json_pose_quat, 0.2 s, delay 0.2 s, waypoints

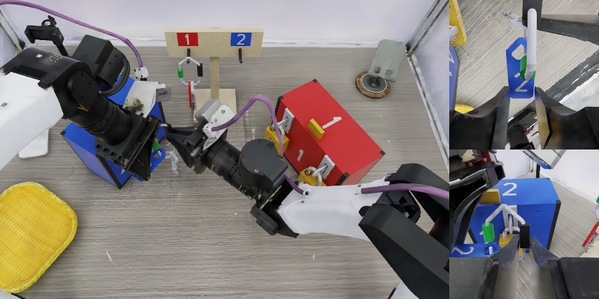R 336 80 180, 60 79 7, 80 -61 0, 10. L 272 142 162, 3 -42 -91, -55 -76 34, 29. Camera 5 0 720, 48 -2 -88, -1 -100 2
{"right": {"position": [0.336, 0.080, 0.180], "rotation": [0.325, -0.611, -0.302, -0.655], "gripper": 0.010}, "left": {"position": [0.272, 0.142, 0.162], "rotation": [0.201, 0.936, -0.278, 0.073], "gripper": 0.029}}

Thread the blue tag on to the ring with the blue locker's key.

{"right": {"position": [0.337, 0.079, 0.181], "rotation": [0.325, -0.609, -0.300, -0.658], "gripper": 0.000}, "left": {"position": [0.272, 0.137, 0.163], "rotation": [0.224, 0.922, -0.278, 0.147], "gripper": 0.000}}
